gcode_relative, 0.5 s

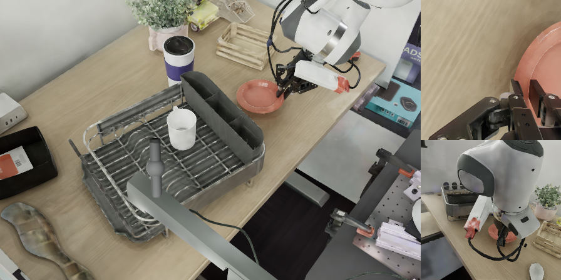R 516 -86 46, 30 23 -93, 75 53 38, 16. Camera 102 780 988, 38 -50 -78, -78 -63 2

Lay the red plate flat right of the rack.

G91 G1 X-0.1 Y-0.6 Z-23.5 A0.0 B0.1 C0.2 S0.1
